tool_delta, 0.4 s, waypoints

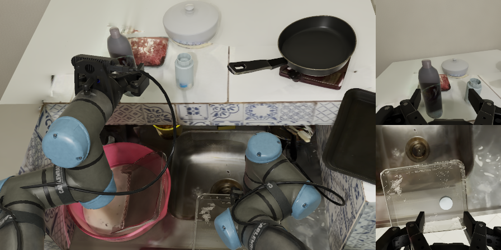R 94 1034 504, 0 100 1, 98 0 -21, 73. L -204 609 675, 17 28 95, 98 7 -20, 87. Camera 1169, -7 78 62, 100 9 0

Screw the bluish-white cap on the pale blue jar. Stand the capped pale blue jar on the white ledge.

R481514559500499503499 L500500500500500500501
